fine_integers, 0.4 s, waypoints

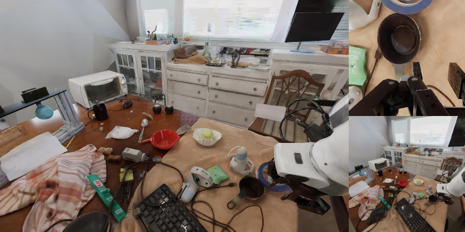R 319 82 154, 15 -34 -93, -85 44 -30, 35. Camera 433 452 555, 45 -73 -52, -85 -52 -1
31923,8240,15403,15318,-26291,5892,3525

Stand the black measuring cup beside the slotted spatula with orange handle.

34124,2960,2929,15119,-26257,5828,3511
